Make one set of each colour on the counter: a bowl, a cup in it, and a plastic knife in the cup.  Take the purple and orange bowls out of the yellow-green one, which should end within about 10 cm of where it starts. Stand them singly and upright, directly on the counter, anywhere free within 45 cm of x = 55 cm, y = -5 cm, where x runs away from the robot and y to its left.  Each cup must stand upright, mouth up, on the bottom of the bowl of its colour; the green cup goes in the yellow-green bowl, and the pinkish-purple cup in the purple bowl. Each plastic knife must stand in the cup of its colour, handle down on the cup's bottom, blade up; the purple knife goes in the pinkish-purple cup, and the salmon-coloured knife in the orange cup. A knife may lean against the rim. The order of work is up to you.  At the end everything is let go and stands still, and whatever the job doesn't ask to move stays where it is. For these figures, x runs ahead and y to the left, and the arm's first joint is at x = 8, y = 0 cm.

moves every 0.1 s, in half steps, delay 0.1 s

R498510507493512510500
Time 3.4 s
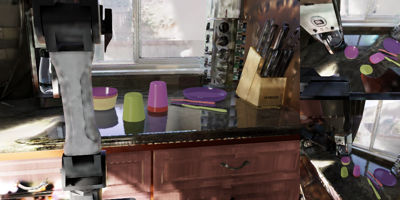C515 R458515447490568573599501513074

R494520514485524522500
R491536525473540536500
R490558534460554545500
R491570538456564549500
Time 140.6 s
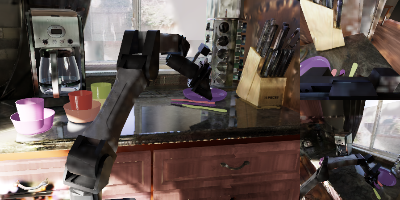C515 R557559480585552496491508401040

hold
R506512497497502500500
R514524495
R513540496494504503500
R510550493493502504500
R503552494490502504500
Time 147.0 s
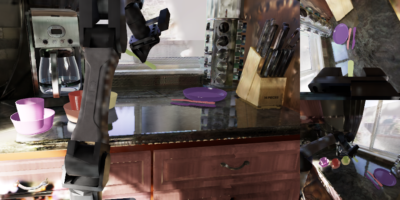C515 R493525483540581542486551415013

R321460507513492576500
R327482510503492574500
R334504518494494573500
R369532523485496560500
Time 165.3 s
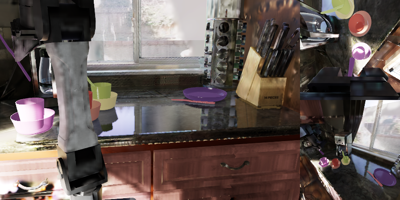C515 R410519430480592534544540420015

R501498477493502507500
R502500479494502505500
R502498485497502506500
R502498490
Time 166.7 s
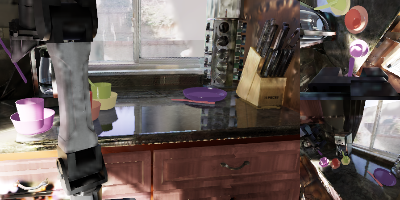C515 R410520426477593530543537418014

R493610525473502471490
R500608527474502472490
R508598523478502474490
R509590522482502478490
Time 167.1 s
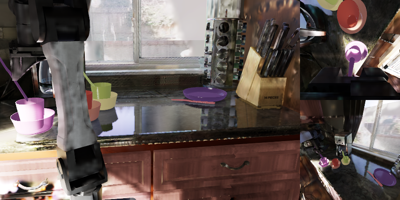C515 R408534429487598517546521414014

R512580519487500482490
R515574519491500487490
R518564519495500488490
R518556516496500490490
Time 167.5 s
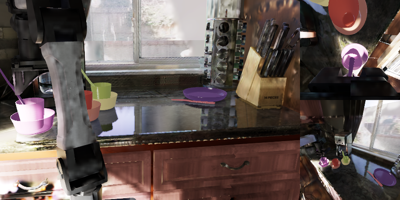C515 R408544430492599511546514412014

R517540512496498490490
R515528510498498491490
R512520510499498493515
R512520510499498493515
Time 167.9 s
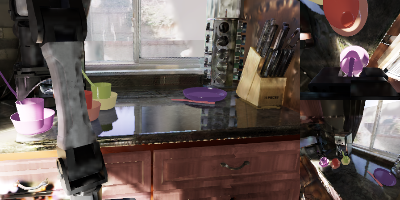C515 R408548430493599510547512412014

R512518510499500493514
R511516512499500493500
R510516510499500493500
R505514506497498494500
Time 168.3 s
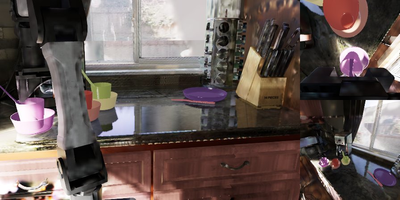C515 R409549431494599510547512412027

R503510503
R500502503
R500498503
hold
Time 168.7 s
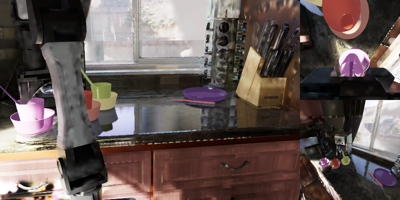C515 R410551432497600509548510413027

R499496501
R499494501
R499494501
R499494501
R499496501
R497494503
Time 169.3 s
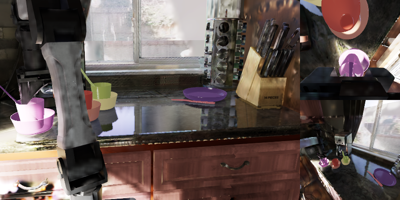C515 R410551432497600509548509413027

R499496501
R499496501
hold
hold
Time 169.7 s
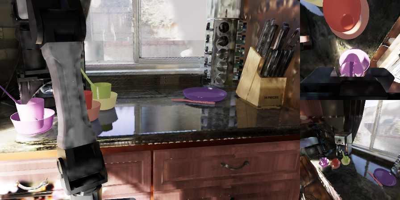C515 R410550432497600509548510413027

R503474500503500503495
R508450500507500505495
R519416518518500508500
R530392529526498511500
R548374551542494510500
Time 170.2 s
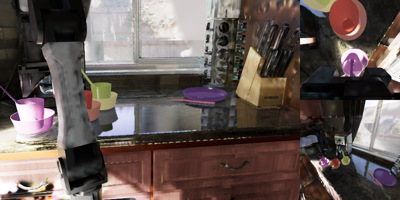C515 R412543434495599512547513413022

R564364566554492505500
R583384584558490495500
R595408597557490485500
R602452610549490474490
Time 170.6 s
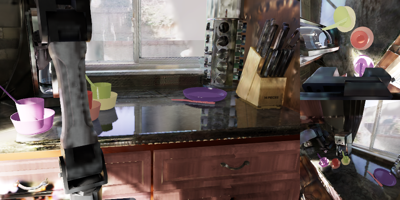C515 R421525447491593536546536419022

R603484614541492465490
R605516613529494457500
R605542613519496455500
R609558606512498454500
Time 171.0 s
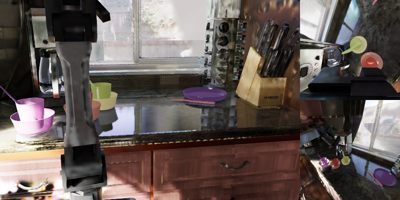C515 R438521468503582558553548430013

R615564598509500454500
R621572584503502453500
R627584573495504453500
R632594566489506453489
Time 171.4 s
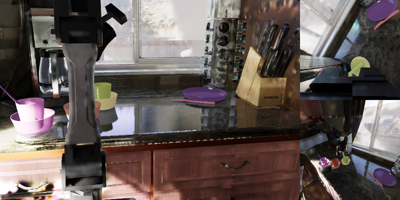C515 R456527487521572566560544433012

R635596563488506454489
R638592558488506454500
R640588551486508456500
R641586544485508457500
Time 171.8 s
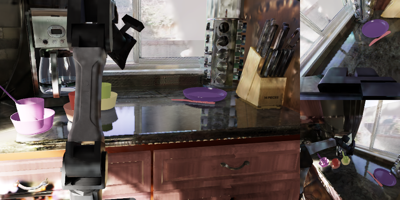C515 R478537500539565565564532430000

R643584542483510458500
R646574540485510460500
R647560541489512461500
R641546538491512464500
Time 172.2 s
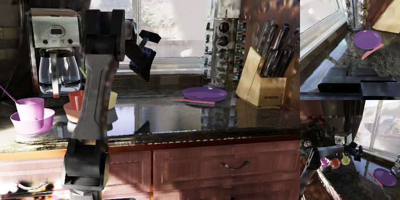C515 R503551508555559558564515424000

R636538532491512467500
R607532524491508473500
R580528516492506477500
R539516510495502486500
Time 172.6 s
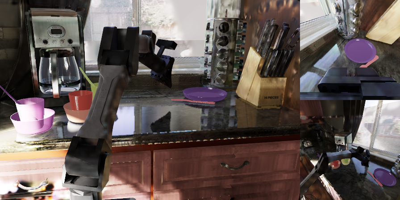C515 R525558514568552552560503420000

R512506508498500491500
R500498506
R498498507
R497500508
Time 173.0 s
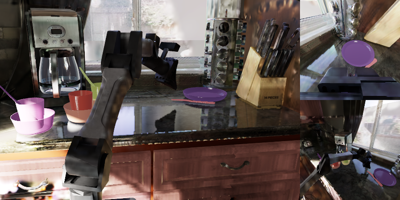C515 R528559514570550551559499419000

R495500507
R495502507
R494508503
R494508503
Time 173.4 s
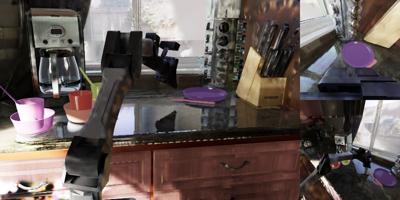C515 R529558514571549551559499419000

R496508501
R497508500
R497506500
hold
